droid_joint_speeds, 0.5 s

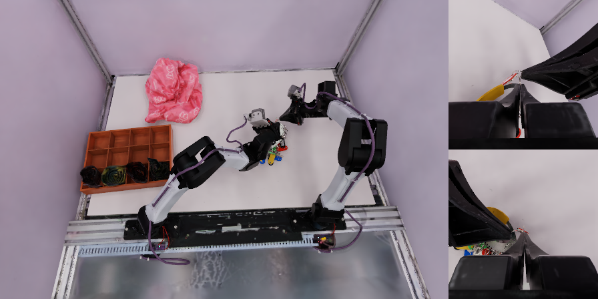R joints -6 106 71 -29 -61 -61, 404 -215 104, 30 85 -44, 94 -34 -1, 2. L joints -60 133 81 45 -36 -46, 379 -191 96, 91 -40 -11, -24 -72 65, 2. Camera -177 47 947, 47 -2 -89, -5 -100 0

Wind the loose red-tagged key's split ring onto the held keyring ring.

[0.00, 0.00, -0.01, 0.01, 0.00, 0.01, 1.00, 0.00, 0.00, 0.00, -0.01, 0.01, 0.00, 1.00]
